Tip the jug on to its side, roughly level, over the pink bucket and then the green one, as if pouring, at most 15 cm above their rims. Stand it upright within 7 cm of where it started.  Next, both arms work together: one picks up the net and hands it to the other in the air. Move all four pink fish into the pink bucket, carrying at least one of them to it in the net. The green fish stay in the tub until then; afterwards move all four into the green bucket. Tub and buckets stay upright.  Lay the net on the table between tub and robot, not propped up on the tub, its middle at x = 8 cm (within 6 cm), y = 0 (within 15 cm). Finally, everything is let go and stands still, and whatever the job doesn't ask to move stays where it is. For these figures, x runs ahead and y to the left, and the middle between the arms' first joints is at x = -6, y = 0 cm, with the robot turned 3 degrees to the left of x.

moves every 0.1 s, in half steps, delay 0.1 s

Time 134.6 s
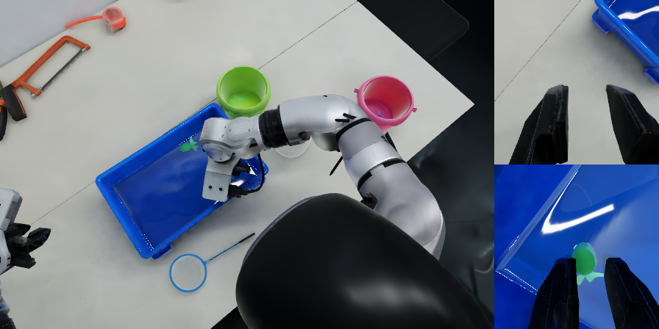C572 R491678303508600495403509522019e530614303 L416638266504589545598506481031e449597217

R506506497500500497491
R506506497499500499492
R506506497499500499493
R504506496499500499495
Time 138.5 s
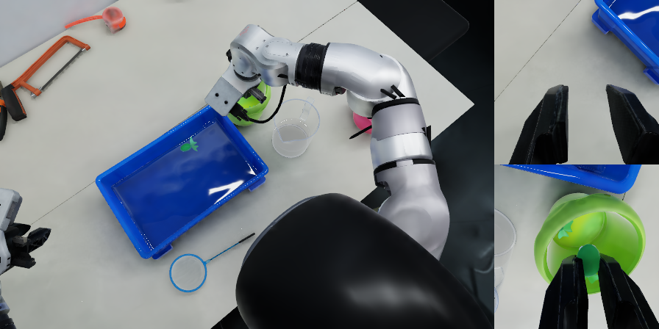C572 R498653340490598516425482564014e541598308 L416638266504589545598506481031e449597217

R505556537506508503500
R504556525506504500500
R504540517
R508534515
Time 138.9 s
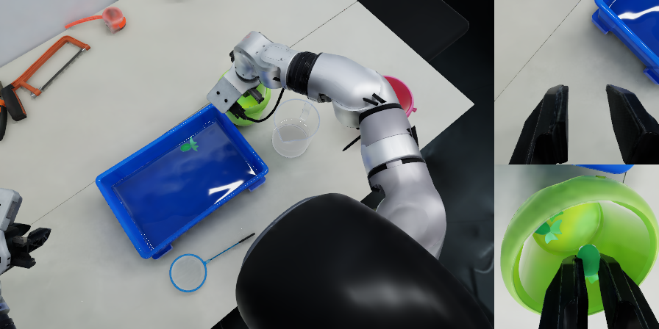C572 R497662345487597519429478567014e537604307 L416638266504589545598506481031e449597217

R506534511
R506536508
R508524510
R510520509
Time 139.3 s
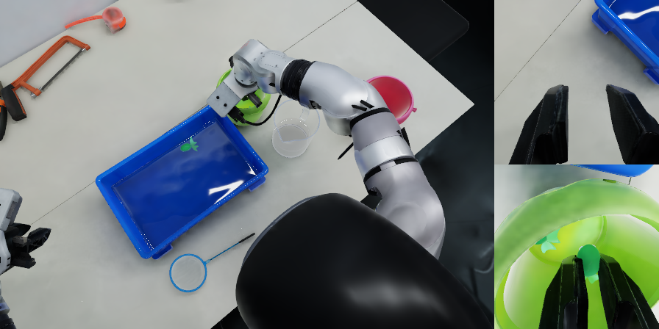C572 R496667346487597519429477567014e534608306 L416638266504589545598506481031e449597217

R510520509
R509522505
R509522508
R510516507
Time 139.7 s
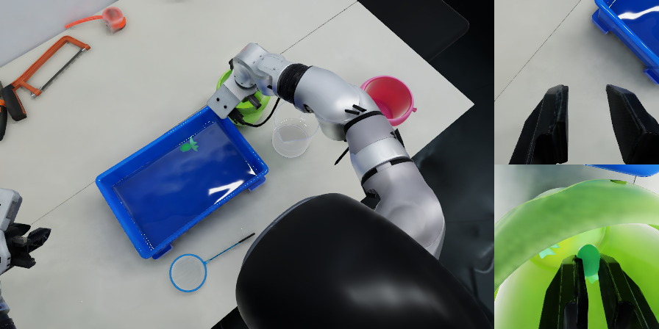C572 R496670346487597520429477567014e533610305 L416638266504589545598506481031e449597217

R510514507
R512514508
R512512508
R510508504
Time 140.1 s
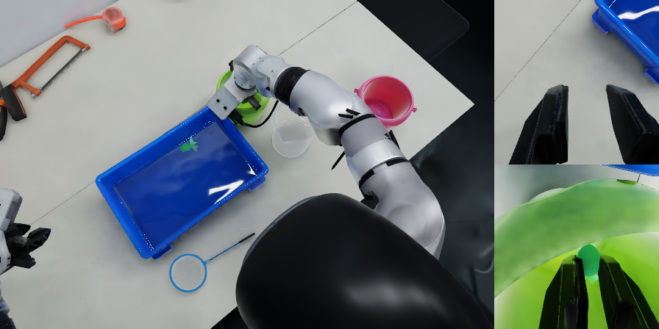C572 R496672346487597520429477567014e531611304 L416638266504589545598506481031e449597217

R512504505503500494514
R510506504503500494513
R512506505503500494509
R511506502
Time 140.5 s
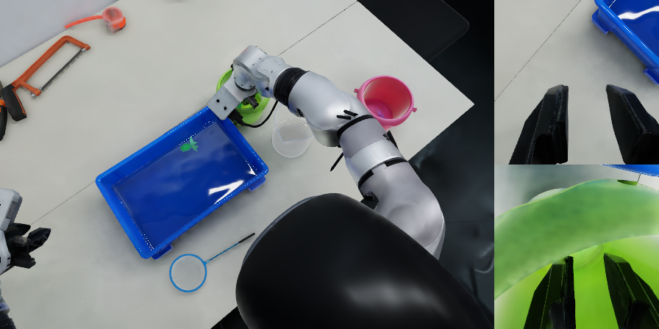C572 R496672347487597520430477567026e530612304 L416638266504589545598506481031e449597217

R511504502
R507504501
R503502503
R503500503
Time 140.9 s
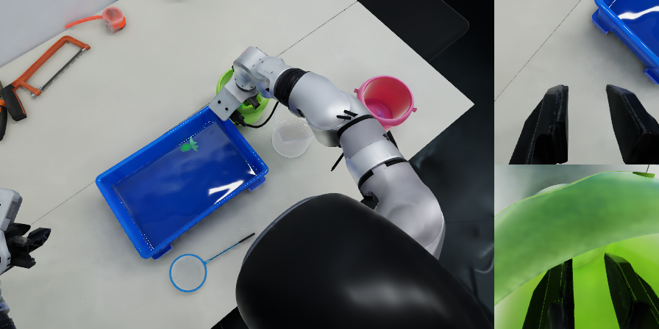C572 R497673347488597521429477567026e530612304 L416638266504589545598506481031e449597217

hold
hold
hold
hold
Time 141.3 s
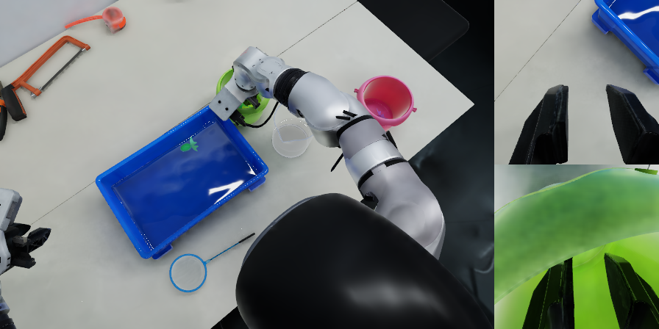C572 R497673347489597521429478566026e531611304 L416638266504589545598506481031e449597217

hold
R503480497
R504458496
R496438486
R492428482
R480432466496498507500
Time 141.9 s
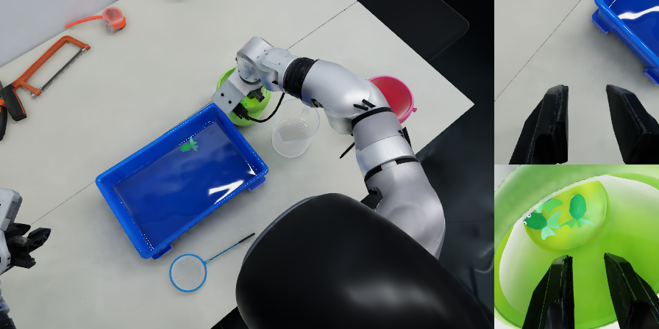C572 R499665347490597522429477567026e536606307 L416638266504589545598506481031e449597217

R474434460496502513500
R456446447497506521505
R440454438497506527505
R441466444497506527500
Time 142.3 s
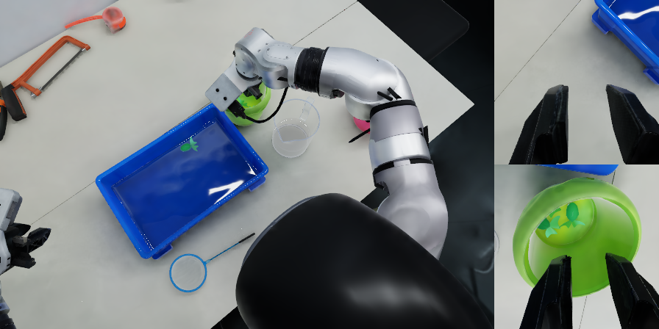C572 R496655342485596522432474568029e541600308 L416638266504589545598506481031e449597217

R438474444496506529500
R435480441497508530500
R433484440497510533500
R437510438497508533500
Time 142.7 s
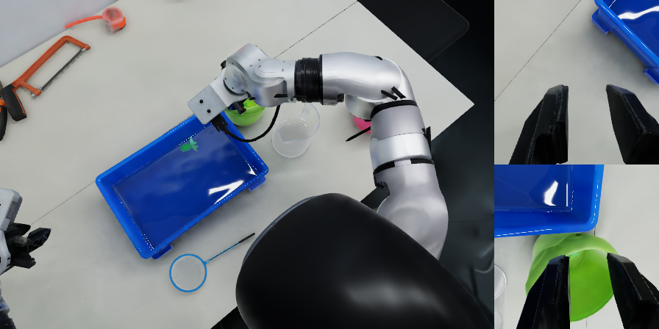C572 R487652333472593523440465572031e541600308 L416638266504589545598506481031e449597217

R442528448497508533500
R445534453499508531500
R454516467500506524500e490548491
R460510472500504521500e492542490
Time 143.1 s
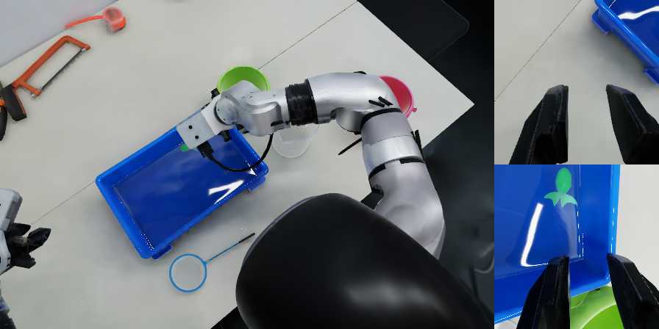C572 R480659323460589522449458575031e539607307 L416638266504589545598506481031e449597217

R464506483502504521500
R465506482502504521500
R469504483502502518500
R472500486502502515500
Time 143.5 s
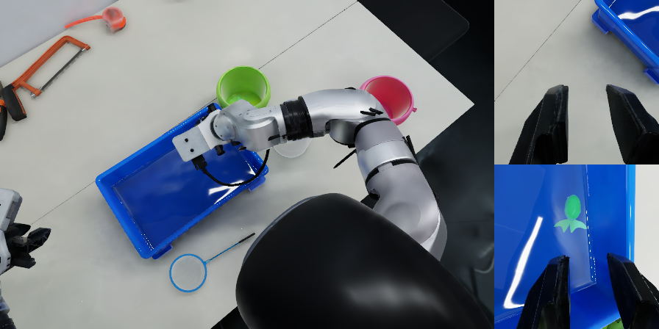C572 R476664319453585524455454577031e538614305 L416638266504589545598506481031e449597217

R475498488501502514500
R478498488499502513500
R478498491501502511500
R478498491501502511500
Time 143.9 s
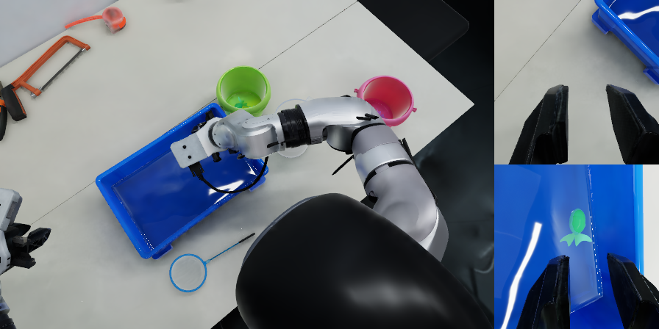C572 R474666317450583524458452577031e538617304 L416638266504589545598506481031e449597217

R480498490501500511500
R484494494501500511500
R486490495500500508500
R487488496500500506500
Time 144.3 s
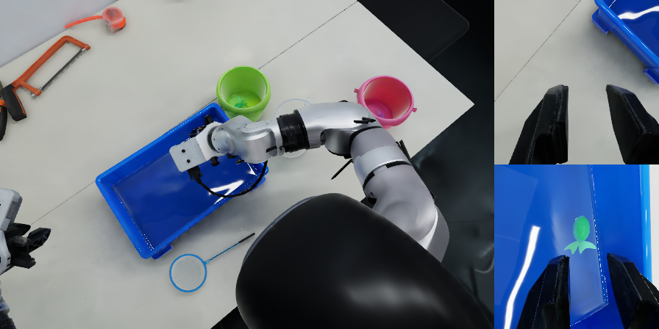C572 R473667316448582525460451578031e537619303 L416638266504589545598506481031e449597217

R487488496500500506500
R489488498500500506500
R489488498500498506500
R490490499
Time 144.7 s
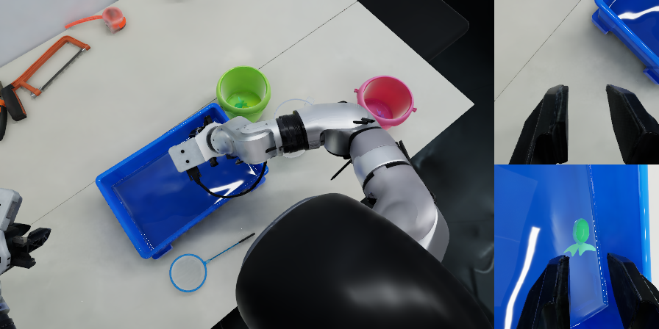C572 R472667316447581525461451578031e537619303 L416638266504589545598506481031e449597217

R491492498
R496494499
R497498497
hold
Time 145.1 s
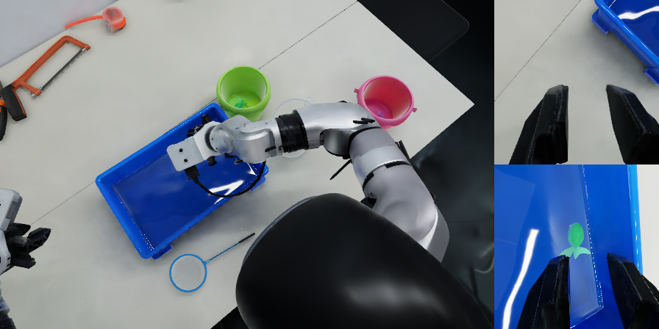C572 R471666316446580525461450577031e537619303 L416638266504589545598506481031e449597217

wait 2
R499506501506490505500
R494510503512482511500
R495518506519472515500
R495520506522468514500
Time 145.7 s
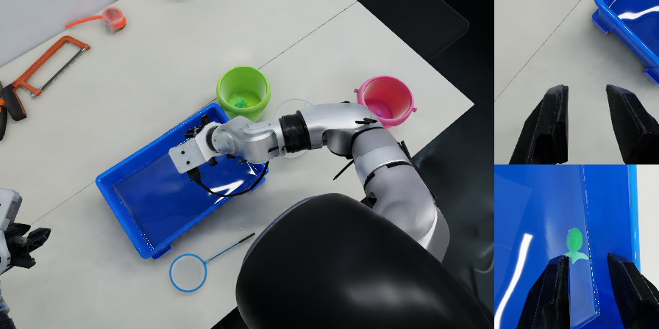C572 R470667316440577524458445572031e539619303 L416638266504589545598505481031e449597217

R493522507520470513500
R492526506518474510500
R493530507512484505500
R493532505506492503500
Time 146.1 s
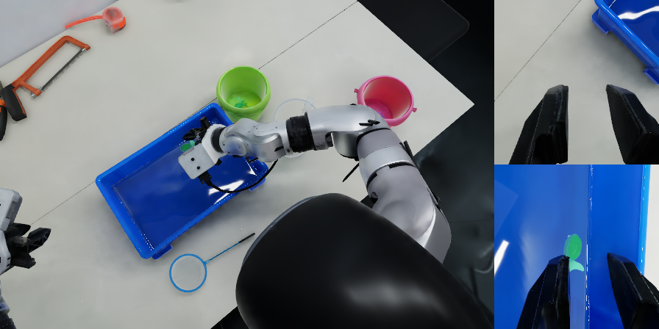C572 R468670317431569521452434558031e541621303 L416638266504589545598505481031e449597217

R495534506
R495536506
R496536510
R496536507
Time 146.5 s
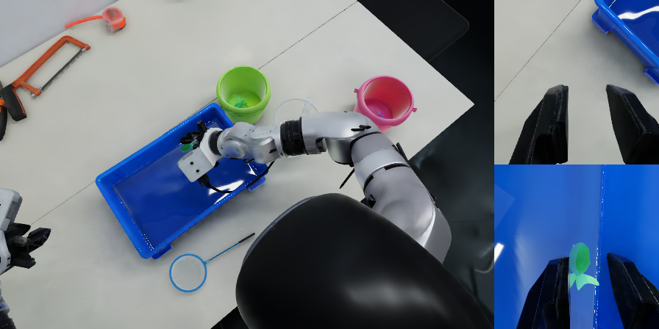C572 R465674317429567520452432556031e538623301 L416638266504589545598505481031e449597217

R499532507
R502528510
R506518511501502496494
R508510510503502497494
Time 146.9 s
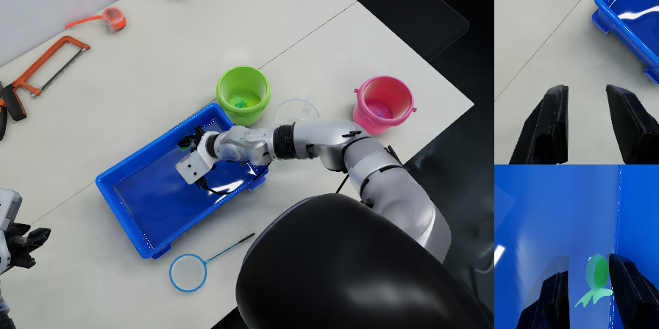C572 R463678317429568519451433556030e536625299 L416638266504589545598505481031e449597217

R509508508503504497488
R507508507501504499488
R507508504500502497488
R509508502500502497490
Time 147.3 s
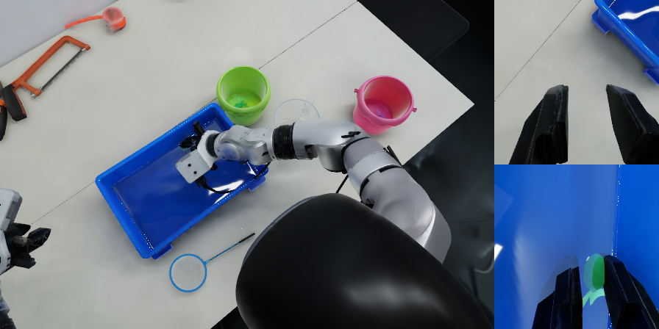C572 R463678318429567520452432555019e535625299 L416638266504589545598505481031e449597217

R509508502500502497490
R509508502500502497491
R507508501498502496492
R507510501498502496495
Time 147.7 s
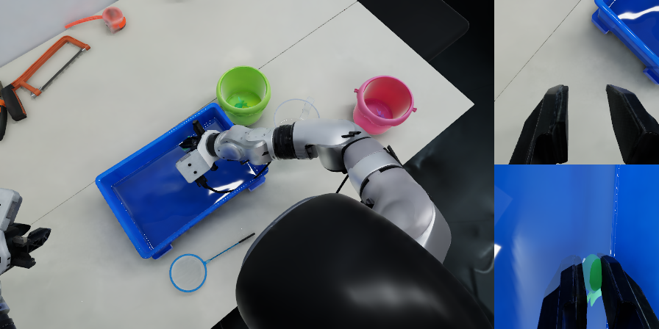C572 R463678318428567521452431555014e535625299 L416638266504589545598505481031e449597217

R507510501498502496493
R507510501498502496495
R506510500498500496495
R513494498498500496504
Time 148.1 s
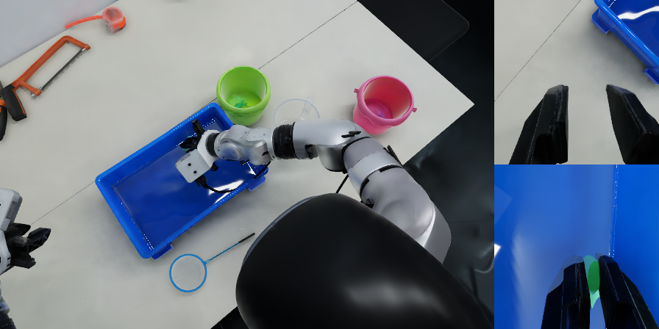C572 R463678318428567521452431555012e536625299 L416638266504589545598505481031e449597217

R519478493
R526446489
R523418480
R516400482
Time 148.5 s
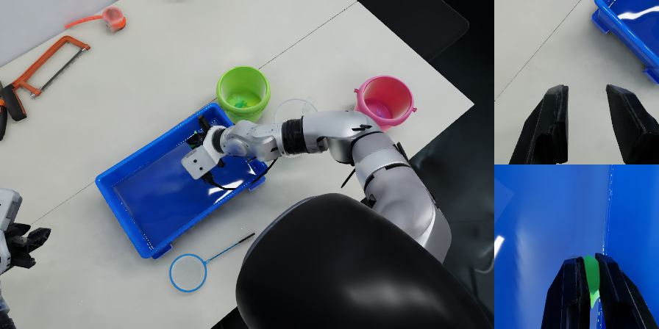C572 R469673319431569522450433555012e540622302 L416638266504589545598505481031e449597217

R505392477496498507500
R499392483497498506500
R498392487
R495426493
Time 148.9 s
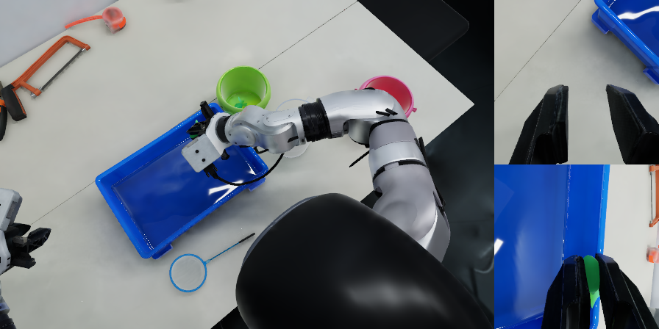C572 R471656318431569522450433555012e546614306 L416638266504589545598505481031e449597217

R495464493e501498501
R497488497e501508499
R494488503
R494486503
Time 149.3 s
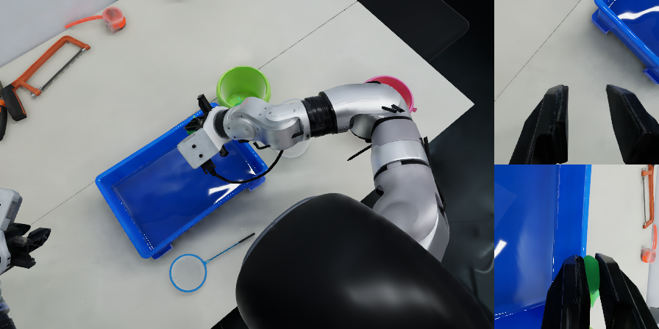C572 R471651316431570520450434556012e546612307 L416638266504589545598505481031e449597217

R494488503
R496490502
R496492502
R499496501
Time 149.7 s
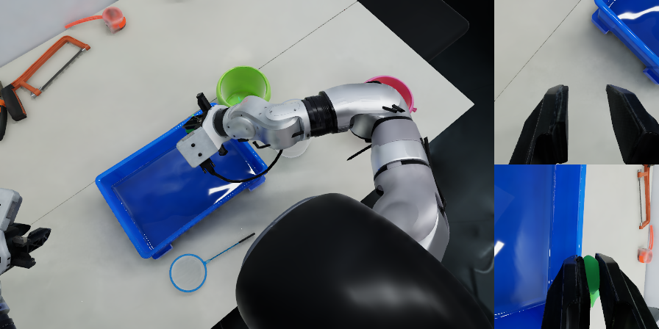C572 R470650317430569521451433556012e546612307 L416638266504589545598505481031e449597217

hold
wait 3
R512500514495508493500
R525500526492514488500
R545504543486524477500
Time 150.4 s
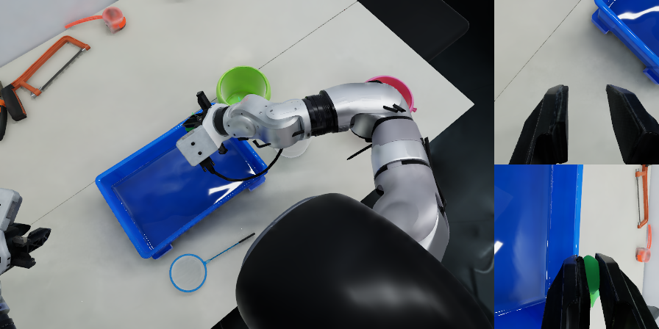C572 R471649318431569522451433556012e546611307 L416638266504589545598505481031e449597217

R555506552482530473500
R561506558481534470500
R562508556479536470500
R564508555480536468500
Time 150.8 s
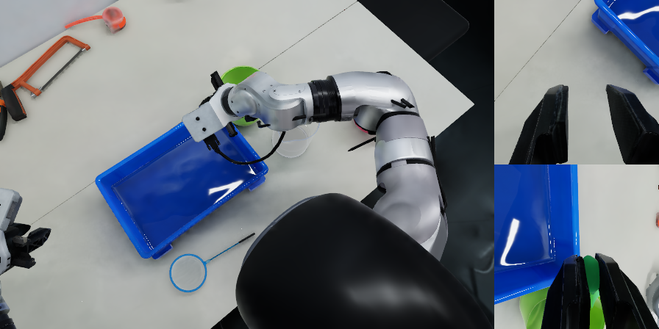C572 R480648327446580526453445569012e547607308 L416638266504589545598505481031e449597217

R568512556480536468500
R568512556480534468500
R568512559480536468500
R565514556480536468500
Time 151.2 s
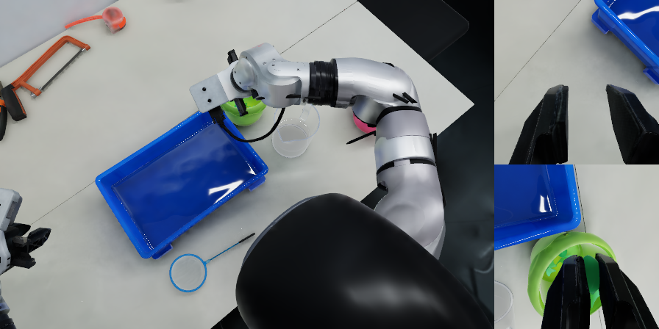C572 R490648337466590526460461583012e545603308 L416638266504589545598505481031e449597217

R562516554481534467500
R545538540486528474500
R525560523491518481500
R513572515495510490500
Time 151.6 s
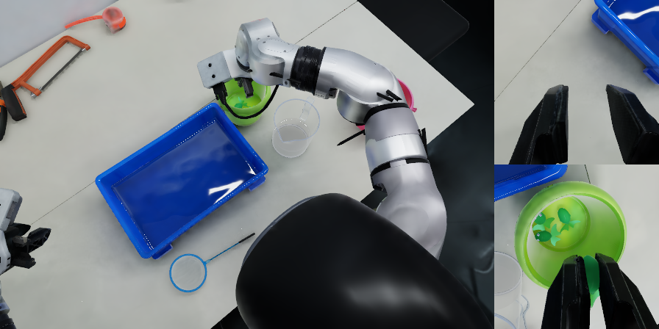C572 R497652344485597521470475592012e539602308 L416638266504589545598505481031e449597217

R512568516500506494500
R506546514
R502536510
R503532511
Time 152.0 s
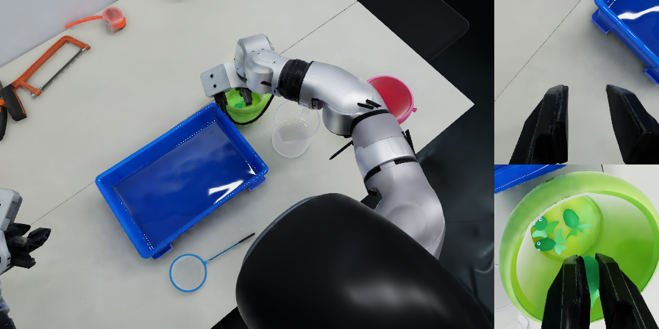C572 R498663345488597520471478593012e535607306 L416638266504589545598505481031e449597217

R503534508
R503524506
R507520507
R506520505
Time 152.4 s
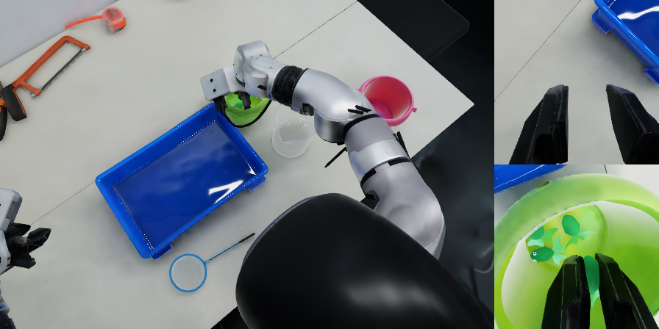C572 R497668346487597520472478593012e532610305 L416638266504589545598505481031e449597217

R504522504
R506520505
R509514505
R509512505
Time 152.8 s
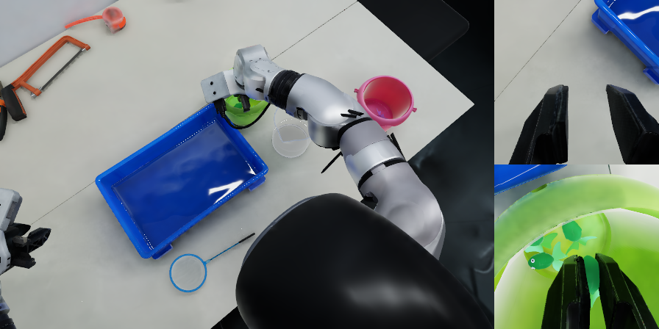C572 R497671346487597520472478593012e530612303 L416638266504589545598505481031e449597217

R506514505
R506512505
R507506504
R509500505501502496515
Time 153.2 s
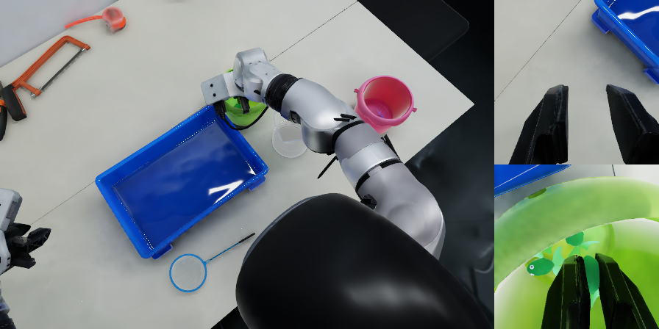C572 R497673346487597519472478593012e528613302 L416638266504589545598505481031e449597217

R506500503501500496515
R507500504501500496510
R506498503
R506498503
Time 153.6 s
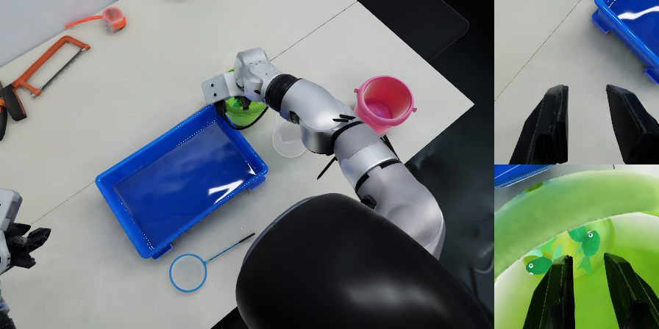C572 R497673347488597519472478593026e527613302 L416638266504589545598505481031e449597217

R504498501
hold
hold
hold
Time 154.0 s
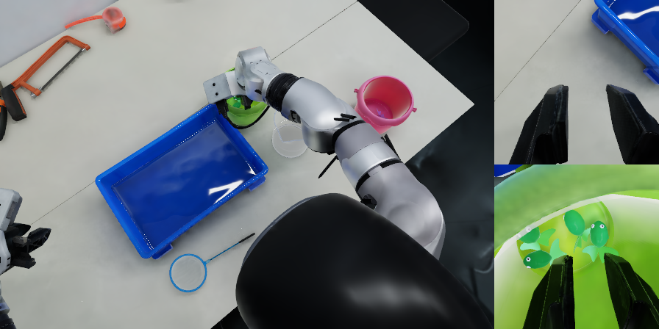C572 R498673347490597520472477593026e528613302 L416638266504589545598505481031e449597217

hold
hold
R501484499
R503466497
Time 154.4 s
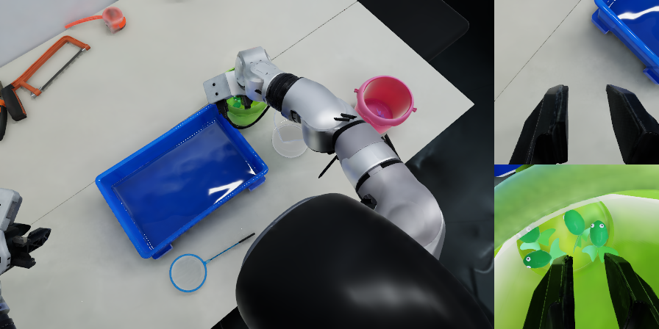C572 R498672347489597520472477593026e529612303 L416638266504589545598505481031e449597217

R502444491
R496434480
R500424482
R500422482
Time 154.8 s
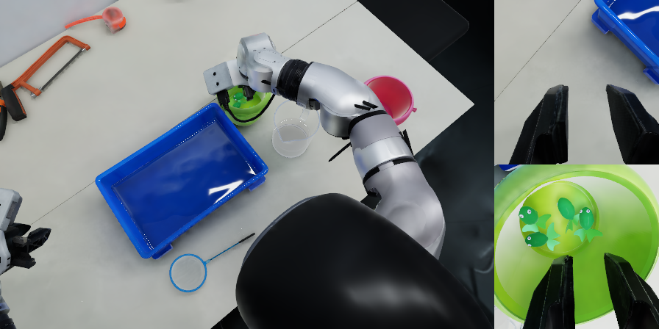C572 R500662347490597522472476593026e535607306 L416638266504589545598505481031e449597217

R500420479497500500525
R503418481499500501525
R501450484499500501514
R500480492
